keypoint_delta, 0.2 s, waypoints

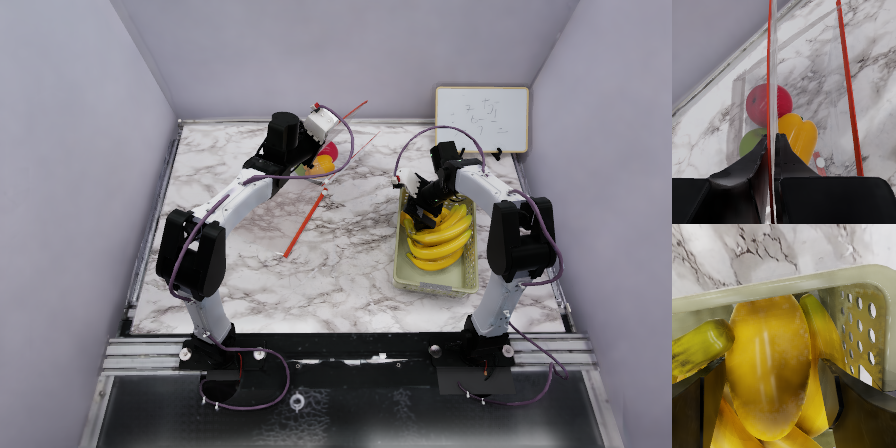R 246 899 533, -43 90 13, 31 1 95, 75. L -39 741 650, 53 36 76, 74 24 -63, 2. Camera 951, 1 87 49, 100 -1 0

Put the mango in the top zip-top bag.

R498503501500500496504500505 L500500500497499503503501497
